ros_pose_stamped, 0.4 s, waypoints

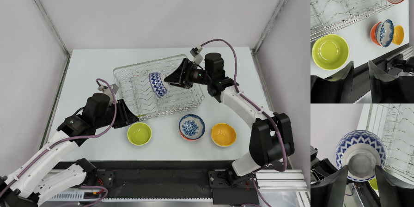R 350 -42 251, 42 86 -28, 31 -42 -85, 48. L 195 108 209, 57 -57 -59, -14 -77 62, 26. Camera -176 -5 945, 51 3 -86, 1 -100 -3
right_pose: {position: {x: 0.3499, y: -0.0425, z: 0.2510}, orientation: {x: -0.799, y: -0.011, z: -0.270, w: 0.537}}
right_gripper: {position: 0.0484}
left_pose: {position: {x: 0.1945, y: 0.1083, z: 0.2086}, orientation: {x: 0.892, y: 0.037, z: 0.303, w: 0.335}}
left_gripper: {position: 0.0257}

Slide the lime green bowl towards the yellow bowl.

right_pose: {position: {x: 0.3940, y: -0.0616, z: 0.2025}, orientation: {x: -0.900, y: -0.067, z: -0.256, w: 0.346}}
right_gripper: {position: 0.0049}
left_pose: {position: {x: 0.1808, y: 0.1450, z: 0.1331}, orientation: {x: 0.957, y: 0.061, z: 0.255, w: 0.126}}
left_gripper: {position: 0.0264}
